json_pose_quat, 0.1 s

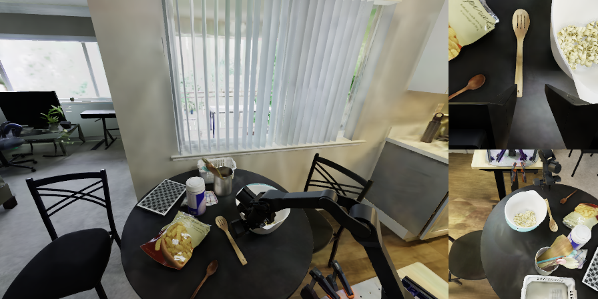R 426 263 171, 40 8 -91, 19 -98 0, 38. Camera -83 519 810, 87 -25 -42, -27 -96 1
{"arm": {"position": [0.426, 0.263, 0.171], "rotation": [0.021, -0.974, -0.095, -0.207], "gripper": 0.038}}

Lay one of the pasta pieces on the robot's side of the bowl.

{"arm": {"position": [0.469, 0.237, 0.198], "rotation": [0.024, -0.969, -0.143, -0.202]}}
